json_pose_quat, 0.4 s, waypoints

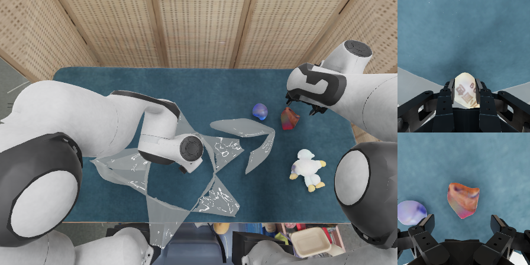R 562 -358 126, -1 0 -100, -39 -92 0, 85. L 381 141 29, 25 30 -92, -77 64 0, 28. Camera 139 16 881, 35 2 -94, 8 -100 1
{"right": {"position": [0.562, -0.358, 0.126], "rotation": [0.000, 0.980, -0.198, -0.004], "gripper": 0.085}, "left": {"position": [0.381, 0.141, 0.029], "rotation": [0.179, -0.414, 0.888, 0.085], "gripper": 0.028}}

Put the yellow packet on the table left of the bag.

{"right": {"position": [0.564, -0.357, 0.124], "rotation": [-0.001, 0.980, -0.200, -0.002]}, "left": {"position": [0.379, 0.138, 0.029], "rotation": [0.178, -0.413, 0.889, 0.085], "gripper": 0.000}}
